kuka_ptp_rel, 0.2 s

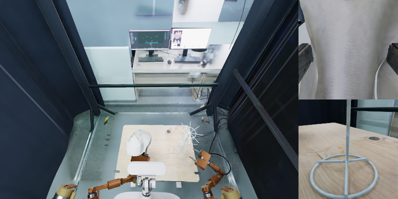R joints 153 -85 2 -45 49 107 -129, 489 -420 90, 58 82 -1, 82 -58 0, 84. L joints 29 89 -30 -56 117 75 33, 467 54 287, 81 -24 53, 40 89 -21, 58. Camera -45 -28 1450, 68 3 -73, 2 -100 -2

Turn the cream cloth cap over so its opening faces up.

L: PTP_REL {A1 -0.60, A2 0.74, A3 -0.41, A4 2.76, A5 2.29, A6 1.82, A7 9.67}
L: GRIP(17.8)
